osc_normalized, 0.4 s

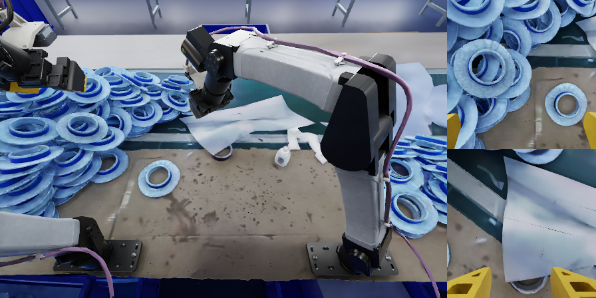R 368 54 175, 37 27 -89, 59 -81 0, 41. L 278 359 319, 47 0 -88, 2 -100 0, 93. Camera -78 -8 573, 60 2 -80, 1 -100 -1

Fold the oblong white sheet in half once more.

[0.003, 0.016, -0.010, 0.007, 0.003, 0.011, 0.14, 0.000, 0.000, 0.000, 0.000, 0.000, 0.000, -1.00]
